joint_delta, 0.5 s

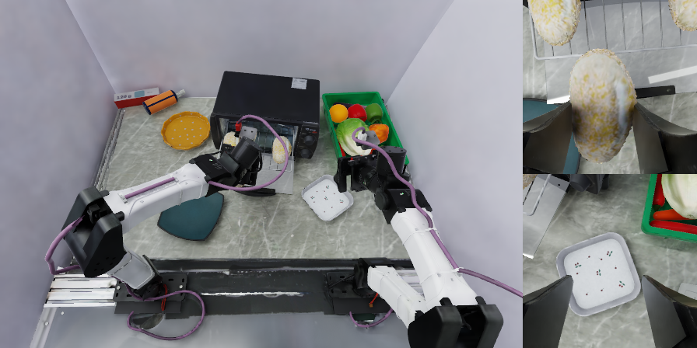R joints 1 53 41 -24 -12 -8, 287 -272 173, 78 21 -59, 25 -97 -1, 74. L joints -48 91 69 -28 -26 -26, 311 49 151, 71 -14 -70, -21 -98 -2, 59. Camera -120 11 855, 51 -3 -86, -2 -100 2

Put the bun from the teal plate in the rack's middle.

R500500500500500500501 L462603637463406416498
